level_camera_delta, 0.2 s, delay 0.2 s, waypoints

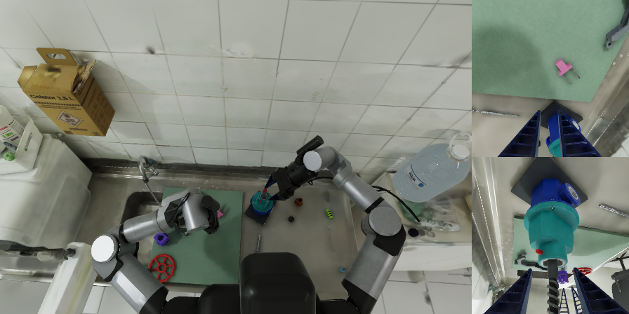R 118 985 373, -50 86 -10, 22 1 -98, 51. L -94 1009 280, 11 98 17, -20 -15 97, 23. Camera 1170, -1 88 48, 100 1 0

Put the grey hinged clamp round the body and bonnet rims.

R500500500500499501501 L476507502500499501501
